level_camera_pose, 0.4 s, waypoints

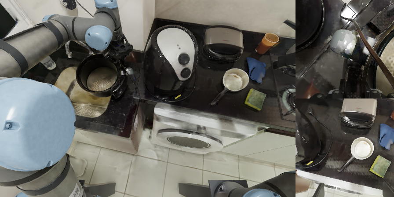R 400 346 283, -1 88 47, 100 0 2, 87. L -140 627 529, 0 100 -1, -85 0 -53, 30. Camera 773, 0 89 45, 100 0 0
R600587321499588547600500502087 L465657382500600499415500447030

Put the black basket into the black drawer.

L469661392503600491415498447000
